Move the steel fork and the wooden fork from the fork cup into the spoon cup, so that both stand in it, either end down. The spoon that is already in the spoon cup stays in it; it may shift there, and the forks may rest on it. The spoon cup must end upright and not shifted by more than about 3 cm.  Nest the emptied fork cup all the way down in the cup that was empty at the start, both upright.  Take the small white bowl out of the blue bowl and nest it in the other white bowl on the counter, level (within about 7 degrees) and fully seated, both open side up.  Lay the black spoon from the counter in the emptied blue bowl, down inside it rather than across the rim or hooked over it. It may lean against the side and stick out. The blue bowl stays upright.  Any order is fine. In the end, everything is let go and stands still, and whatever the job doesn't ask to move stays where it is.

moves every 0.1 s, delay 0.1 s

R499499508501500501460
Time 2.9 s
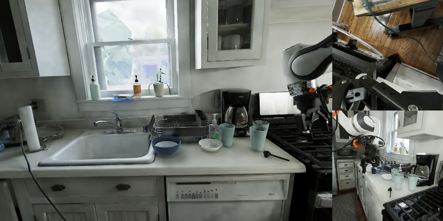C513 R640569396527594480408519465088e654458305

R498497516502500502460
R496495531504501503460
R494492544506501505462
R494492546506501505472
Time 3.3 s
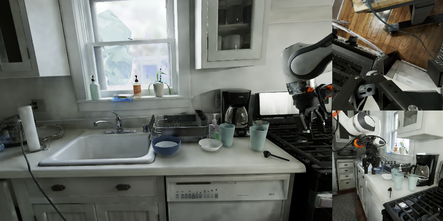C513 R639568400526595483408519466062e653458306

R494492549506501505481
R494493551505501505490
R494492554506501506500
R495494543504500505500
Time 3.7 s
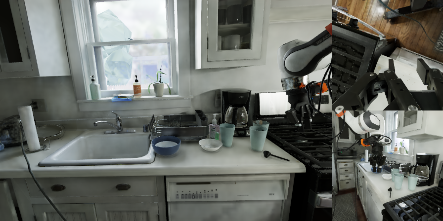C513 R637566414522597490407518469038e652457313

R495494544504500506500
R494493546505500506500
R493492552506500507500
R495493542504500505500
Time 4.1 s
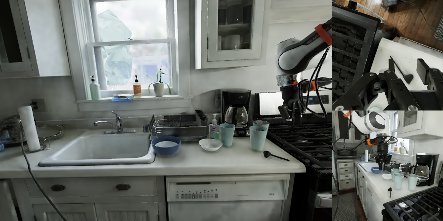C513 R636564426517598495406515470038e650457319

R495493544504500505500
R494493547505500506500
R493492553506500507500
R495494543505500505500
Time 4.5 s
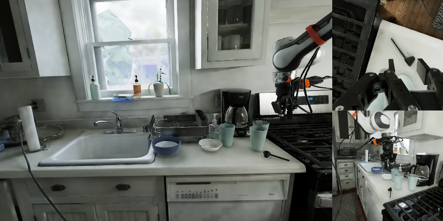C513 R634561437513599500405512472038e649457326

R495494544505500505500
R494493547506500505500
R493491552506500506500
R496493543505500505500
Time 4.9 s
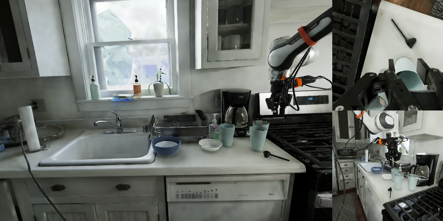C513 R633560447509599505404510473038e647458332

R496494545505500505500
R495494548506500506500
R494493554507500506500
R496494544505500505500
